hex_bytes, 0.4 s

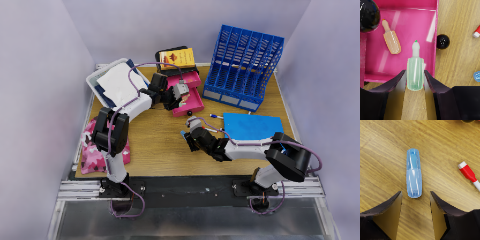R 58 908 394, -45 61 65, 81 -2 58, 42. L -16 855 571, 69 64 32, 34 11 -94, 26. Camera 953, 0 87 48, 100 0 0

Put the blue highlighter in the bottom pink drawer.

7F68008018047F97F38087F980B8017F98017FBFFF
